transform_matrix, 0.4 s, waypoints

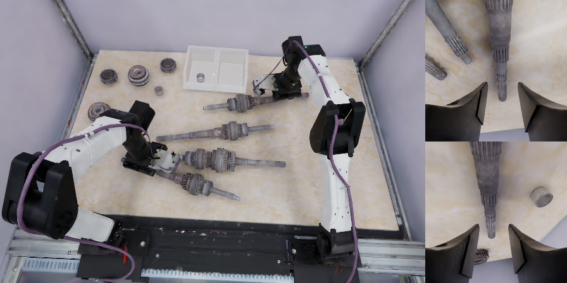R 546 -237 59, 21 9 -97, 94 24 23, 47. L 239 249 59, -5 -16 -99, -95 31 0, 49. Camera -81 16 840, 46 2 -89, 4 -100 0
right matrix: -0.254 0.944 0.212 0.546 0.966 0.239 0.094 -0.237 0.038 0.229 -0.973 0.059; gripper: 0.047
left matrix: -0.306 -0.951 -0.052 0.239 -0.937 0.310 -0.159 0.249 0.167 0.001 -0.986 0.059; gripper: 0.049

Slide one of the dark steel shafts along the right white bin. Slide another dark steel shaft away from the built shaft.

right matrix: -0.267 0.950 0.165 0.551 0.963 0.257 0.077 -0.239 0.031 0.179 -0.983 0.024; gripper: 0.046
left matrix: -0.305 -0.951 -0.058 0.238 -0.936 0.310 -0.167 0.248 0.176 0.003 -0.984 0.024; gripper: 0.050
